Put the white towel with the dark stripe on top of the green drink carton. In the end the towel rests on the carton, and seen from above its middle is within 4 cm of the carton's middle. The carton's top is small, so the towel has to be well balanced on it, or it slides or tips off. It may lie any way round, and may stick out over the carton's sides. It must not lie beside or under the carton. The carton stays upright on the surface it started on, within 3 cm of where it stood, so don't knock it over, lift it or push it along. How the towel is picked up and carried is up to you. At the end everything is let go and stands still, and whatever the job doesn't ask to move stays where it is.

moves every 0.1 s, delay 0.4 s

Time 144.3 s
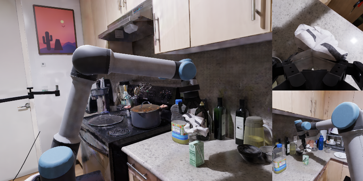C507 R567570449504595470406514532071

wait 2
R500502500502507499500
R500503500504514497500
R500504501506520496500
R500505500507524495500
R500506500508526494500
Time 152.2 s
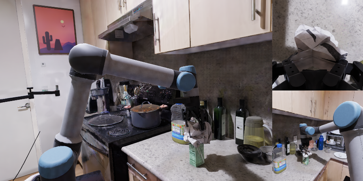C507 R567581450507599488453514587070

hold
hold
hold
hold
hold
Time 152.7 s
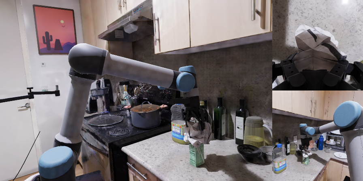C507 R567581450507599488454514587074

hold
hold
hold
hold
hold
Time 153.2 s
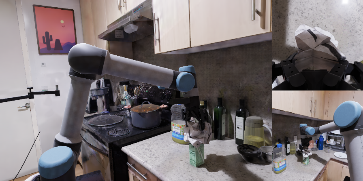C507 R567581450508599488454514587074

hold
hold
hold
hold
R501500501500500500507
R501500501500500500507
R501500501500500500507
R500500500500500500507
R500501500
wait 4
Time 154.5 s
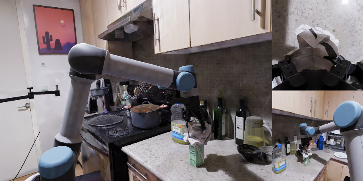C507 R567581450507599488454514587081

hold
hold
hold
hold
hold
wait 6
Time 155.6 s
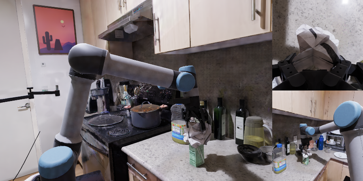C507 R567581450507599488454514587081

hold
hold
hold
hold
R500497501
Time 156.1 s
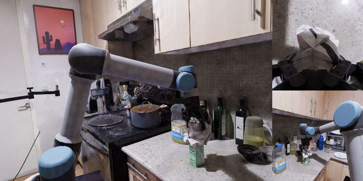C507 R567581450507599488454514587081

R500495501
R499490501
R499486502
R499481503
R499478503
R500480503
R500484502
R500489501
R500492501
R501493501
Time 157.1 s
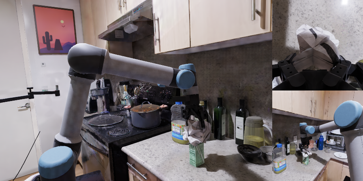C507 R566578450507599488453514587081

R501494501
R501495501
R501496500
R500498500
hold
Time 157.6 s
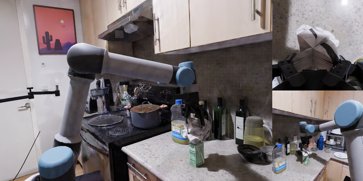C507 R566576451507599488453514587081

hold
hold
hold
hold
R500502500500500501491
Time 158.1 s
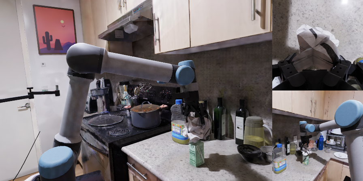C507 R566575451508599488454514587081

R500503499500500501491
R500504499500500501491
R500505499
R501506499
R501506499
R501507499
R501507499
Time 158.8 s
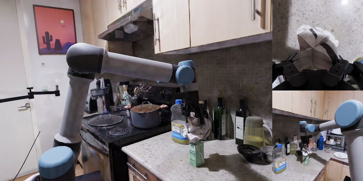C507 R566575451507599488454514587073

R501507499
R501508499
R501508499
R501508499
R500508499
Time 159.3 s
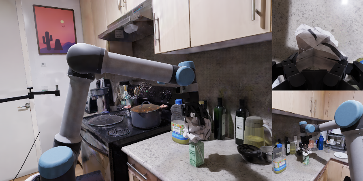C507 R566575451507599488454514587072

R500507498
R500507498500500500506
R501507498500500500506
R501507499500500500506
R501507499500500500506
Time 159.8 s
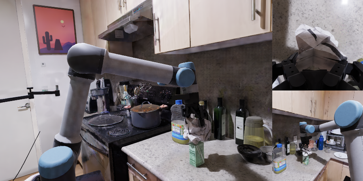C507 R567577451507599488454514587072

R501507499
R501508498
R501508498
R501508498
R501508498
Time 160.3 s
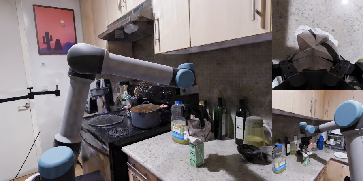C507 R567578450508599488454514587078

R500508498
R500507498
R500507498
R501507499
R501507499
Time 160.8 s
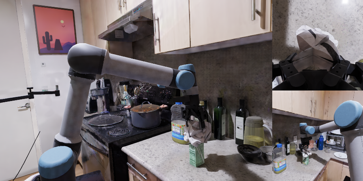C507 R567579450508599488454514587078

R501507499
R501507499
R500507499
R500507499
R500506499
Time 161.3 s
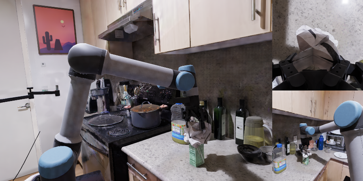C507 R567580450508599488454514587078

R500500500
hold
hold
hold
hold
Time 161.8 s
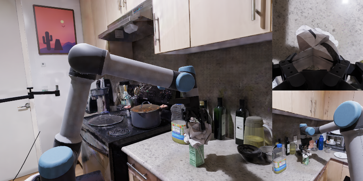C507 R567581450508599488454515587078

hold
hold
hold
hold
hold
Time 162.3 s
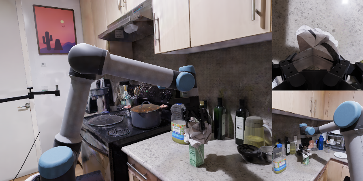C507 R567581450507599488454514587078

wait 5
R500502500
R500502499
R500503499
R500503499
R500502499
R499502499500500500507
R499502499500500500507
R499502499500500500507
R499501499500500500507
hold
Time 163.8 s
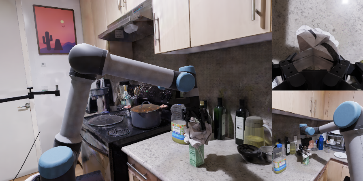C507 R567581450508599488454514587078

hold
hold
hold
hold
hold
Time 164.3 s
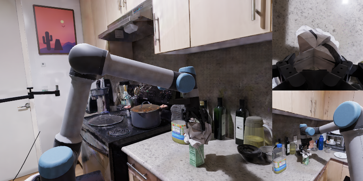C507 R567582450507599488454514587085

hold
hold
hold
hold
hold
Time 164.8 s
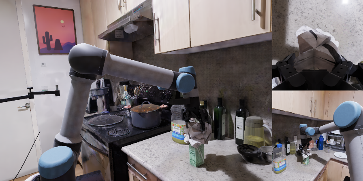C507 R567582450508599488454514587085

hold
hold
hold
R500500501
R500499502
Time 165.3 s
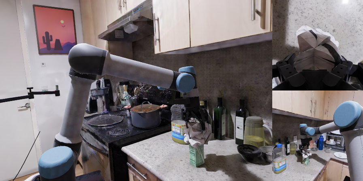C507 R567582450508599488454514587085

R500499502
R499497502
R499496502
R499494502
R499492503
R500493502
R500494502
R500496502
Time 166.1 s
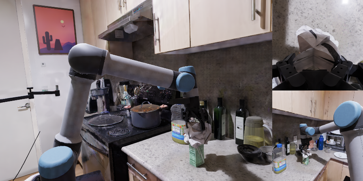C507 R567581450508599488454514587085

R500498501
hold
hold
hold
hold
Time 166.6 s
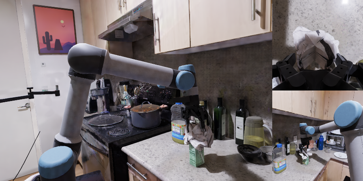C507 R567580450507599488454514587085

hold
hold
hold
hold
hold
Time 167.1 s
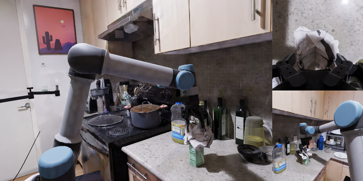C507 R567580451508599488454514587085

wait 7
R499500501
R499499502
R498499503
R498499503
R498499503
R498499503
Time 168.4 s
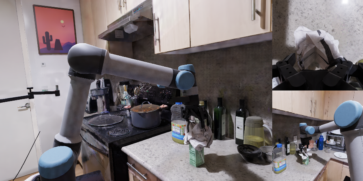C507 R567579451508599488454514587085

R498499503
R498499503
R498499502
hold
hold
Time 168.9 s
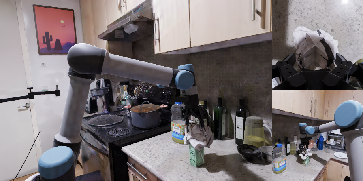C507 R566579451508599488454514587085

hold
hold
hold
hold
hold
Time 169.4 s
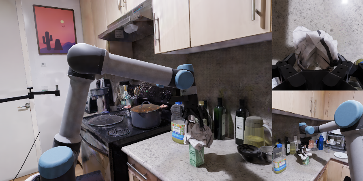C507 R566579452508599488454514587085

hold
hold
hold
hold
hold
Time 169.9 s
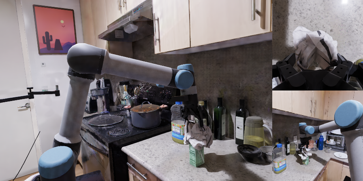C507 R566579452508599488454514587085

R501500499
R501501498
R502501497
R502501497
R502501497
R502502497
R503502496
R502502497
R502502497501500501500
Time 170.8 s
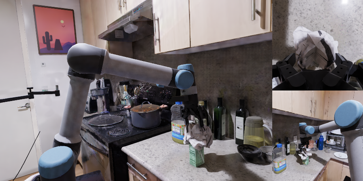C507 R566579452508599488454514587085

R502503497503500501500
R502503497504500502500
R502503497504500502500
R501502497504500503500
R501502498505500503500
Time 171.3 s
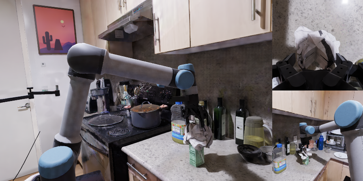C507 R566579451508599488454514587085

R502502498505500503500
R502502498504500503500
R502503498505500503500
R502503498505500503500
R501503497505500503500
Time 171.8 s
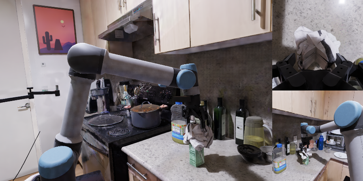C507 R567579450506599491453510588085

R501503498504500503500
R501503498503500502500
R501503499
R500502500
R500502500
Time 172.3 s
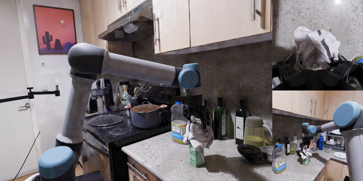C507 R567579449503600497453504588085

R500502500
R500502500
hold
hold
hold
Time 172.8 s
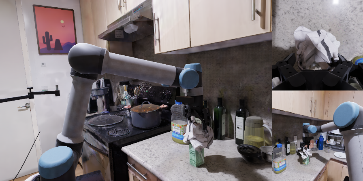C507 R568579449502600499453502588085

hold
hold
hold
hold
hold
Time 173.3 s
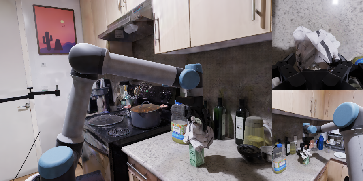C507 R568580449502600499453502588085

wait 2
R500500501
R499500502
R499500502
R499501503
R499501503
R499501503
R499501502
R499501502
hold
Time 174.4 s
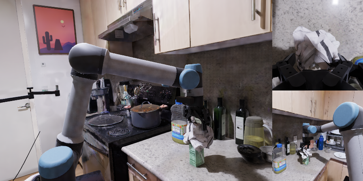C507 R567580449502600499453502588085

hold
hold
hold
hold
hold
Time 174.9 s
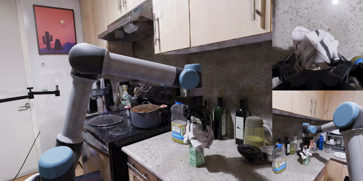C507 R567580450502600499453502588085

hold
hold
hold
hold
hold
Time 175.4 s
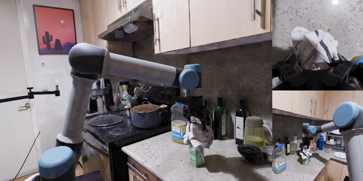C507 R567580450502600499453502588085

R500500499
R501499498
R501499497
R502499496
R502499497
R502499497501500501500
R502499497503500502500
R502499497504500502500
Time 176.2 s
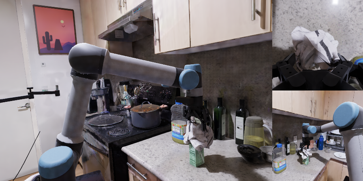C507 R567580450502600499453502588085

R502499497505500503500
R502499497505500503500
R503499497505500503500
R503499497505500502500
R503499497505500502500
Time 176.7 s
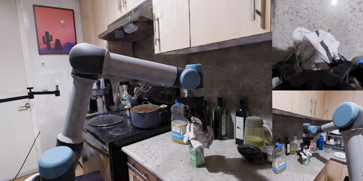C507 R567580449501600500453500588085

R503499498505500502500
R502499498504500502500
R502499499
R501499500
R501498500
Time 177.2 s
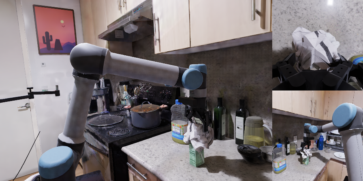C507 R568580448498600506453494588085

R501498500
R501498500
hold
hold
hold
